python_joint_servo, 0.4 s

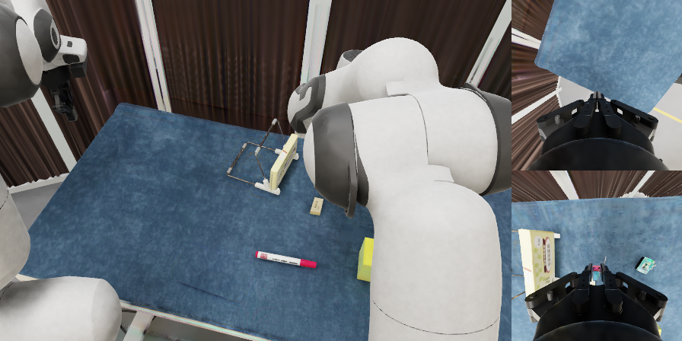R joints 23 34 -11 -104 10 139 -36, 635 -96 87, 2 2 -100, -3 -100 -2, 17. L joints 23 15 8 -114 -2 129 49, 513 560 204, 0 1 -100, -88 -48 -1, 1. Camera -99 -95 872, 63 18 -75, 28 -96 0
right.servo_j([0.409, 0.596, -0.187, -1.824, 0.174, 2.422, -0.628])
right.gripper.move(0.017)
left.servo_j([0.406, 0.259, 0.144, -1.996, -0.043, 2.256, 0.857])
left.gripper.move(0.001)

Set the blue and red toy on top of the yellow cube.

right.servo_j([0.461, 0.176, -0.302, -2.302, 0.076, 2.469, -0.519])
right.gripper.move(0.000)
left.gripper.move(0.000)
